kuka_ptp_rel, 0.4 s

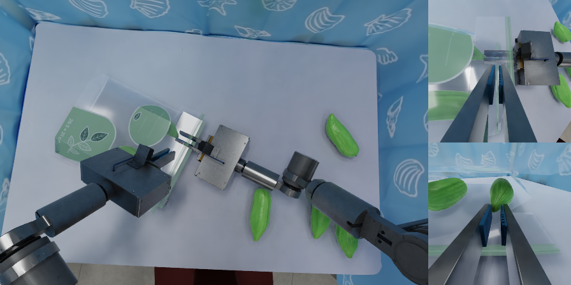R joints -35 101 103 29 -71 -50 17, 489 69 28, 48 84 -26, 87 -50 1, 12. L joints -109 -87 137 -115 -18 86 -33, 439 98 104, 37 -51 -78, -47 -83 32, 5. Camera 402 12 637, 12 -4 -99, -5 -100 4

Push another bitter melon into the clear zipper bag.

R: PTP_REL {A1 -0.61, A2 1.22, A3 0.02, A4 -2.12, A5 -0.26, A6 1.32, A7 0.92}
R: GRIP(52.7)
L: GRIP(0.0)
